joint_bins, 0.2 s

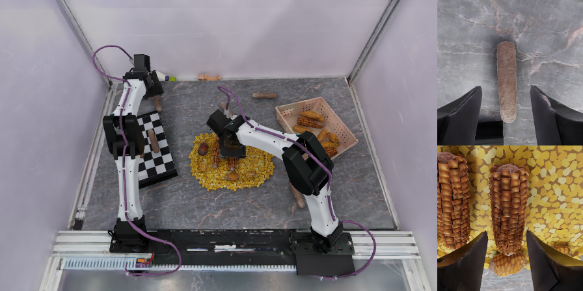R joints 45 120 91 -49 13 44, 309 -11 52, 32 0 -95, 0 -100 0, 44. L joints 1 149 137 -42 -7 -17, 615 331 61, 58 14 -80, 34 -94 8, 51. Camera -153 0 959, 49 4 -87, 1 -100 -4

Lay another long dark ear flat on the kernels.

128 125 144 108 128 128 136 128 128 128 128 128 128 156
